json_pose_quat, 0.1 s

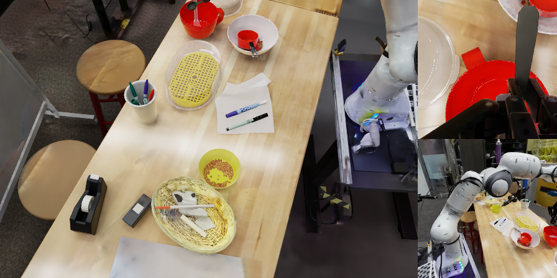R 581 -237 162, -42 -2 -91, 1 100 -3, 12. Camera 521 647 872, 2 -45 -89, -100 -7 1
{"arm": {"position": [0.581, -0.237, 0.162], "rotation": [0.214, -0.006, -0.977, 0.012], "gripper": 0.012}}

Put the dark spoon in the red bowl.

{"arm": {"position": [0.587, -0.240, 0.177], "rotation": [0.221, 0.009, -0.975, 0.001], "gripper": 0.000}}
